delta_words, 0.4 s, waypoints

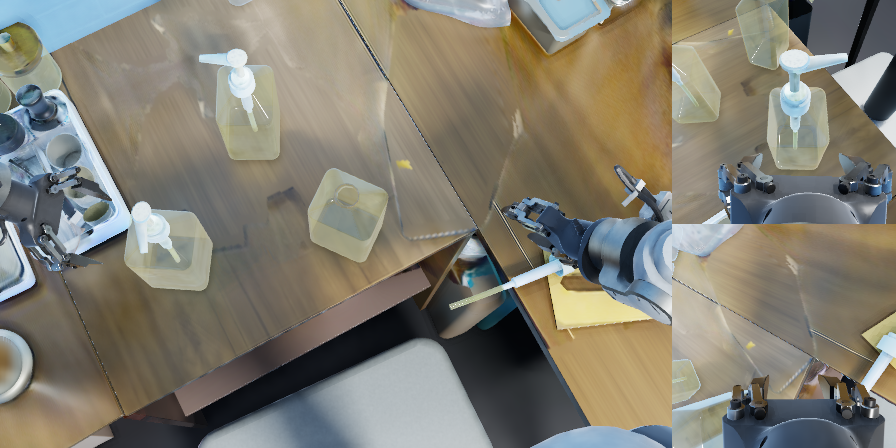R 251 1057 297, -35 85 40, 70 51 -49, 58. L -310 1032 280, 53 85 -3, -6 0 -100, 89. Camera 1216, 0 96 27, 100 0 0

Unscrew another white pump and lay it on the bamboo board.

R left 66 up 27 away 18 tipaway 9 ccw 12 tipright 4 open 1 L right 0 tipaway 0 open 1
